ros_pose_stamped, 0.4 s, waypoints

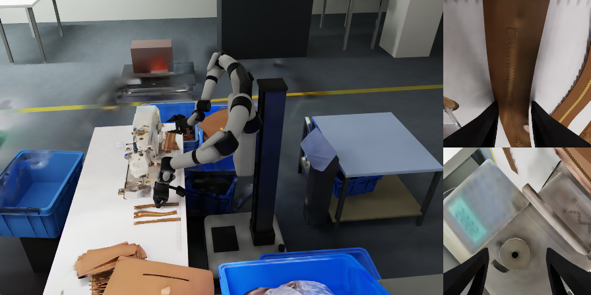R 413 -222 124, 87 -35 -34, -1 68 -73, 55. L 469 276 10, 25 2 -97, 0 100 2, 31. Base. Camera 327 1641 1245, -9 -82 -56, -99 11 0
right_pose: {position: {x: 0.4125, y: -0.2216, z: 0.1243}, orientation: {x: -0.208, y: 0.790, z: -0.343, w: 0.463}}
right_gripper: {position: 0.0550}
left_pose: {position: {x: 0.4686, y: 0.2757, z: 0.0102}, orientation: {x: 0.002, y: 0.992, z: 0.010, w: 0.128}}
left_gripper: {position: 0.0307}
base: {forward: 0.0000, left: 0.0000, turn_left: 0.000}

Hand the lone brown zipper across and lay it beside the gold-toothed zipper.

right_pose: {position: {x: 0.4155, y: -0.2238, z: 0.1257}, orientation: {x: -0.211, y: 0.785, z: -0.351, w: 0.464}}
right_gripper: {position: 0.0560}
left_pose: {position: {x: 0.4693, y: 0.2736, z: 0.0106}, orientation: {x: 0.003, y: 0.992, z: 0.005, w: 0.130}}
left_gripper: {position: 0.0207}
